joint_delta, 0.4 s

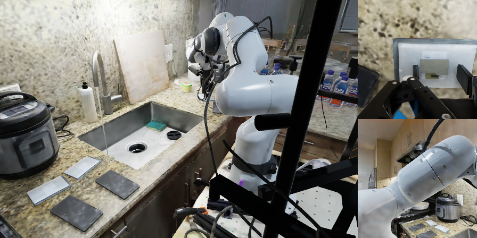R joints -54 58 -5 -63 5 121 74, 420 -646 26, 0 -1 -100, 74 -68 1, 56. Camera -89 639 577, 42 -78 -47, -88 -48 0

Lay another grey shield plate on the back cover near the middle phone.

R458404504368494528341499
